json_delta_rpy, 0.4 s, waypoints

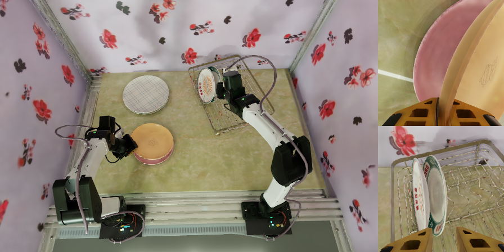R 492 -150 222, 82 7 -57, 6 -100 -4, 19. L 261 258 83, 22 -35 -91, 49 -77 41, 6. Camera -109 6 982, 47 0 -88, -2 -100 -2

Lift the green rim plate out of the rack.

{"right": {"position": {"x": 18.3, "y": -3.1, "z": -14.8}, "rotation": {"roll": 0.1, "pitch": -0.7, "yaw": 1.3}}, "left": {"position": {"x": -5.8, "y": -0.3, "z": 0.3}, "rotation": {"roll": -2.0, "pitch": -0.9, "yaw": -0.2}, "grip": 0.00}}
